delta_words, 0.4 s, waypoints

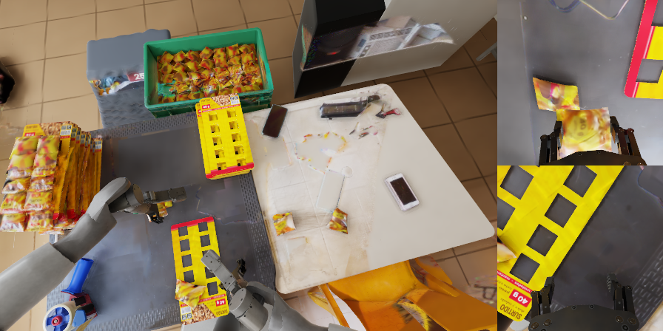R -64 856 -103, -24 95 21, 66 1 75, 71. L -333 857 104, -1 100 0, 35 0 -94, 60. Camera 907, -1 95 31, 100 1 0

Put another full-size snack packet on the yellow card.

R right 139 down 1 away 64 tipnear 1 cw 23 tipright 1 open 1 L right 125 near 59 tipaway 0 close 5
